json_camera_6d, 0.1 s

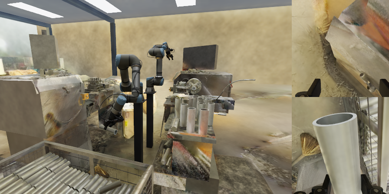R -337 274 1409, -46 84 30, -56 -1 -83, 47. L 444 -650 2818, 43 81 39, 47 16 -87, 87. Camera 1384, 0 -98 -22
{"right": {"position": [-0.337, 0.274, 1.409], "rotation": [0.690, 0.546, -0.475, -0.561, -0.012, -0.828], "gripper": 0.047}, "left": {"position": [0.444, -0.650, 2.818], "rotation": [0.765, -0.560, 0.317, 0.475, 0.158, -0.866], "gripper": 0.087}}

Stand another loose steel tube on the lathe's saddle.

{"right": {"position": [-0.284, 0.240, 1.460], "rotation": [0.697, 0.548, -0.463, -0.564, 0.021, -0.825], "gripper": 0.006}, "left": {"position": [0.444, -0.650, 2.818], "rotation": [0.765, -0.560, 0.319, 0.476, 0.158, -0.865], "gripper": 0.088}}
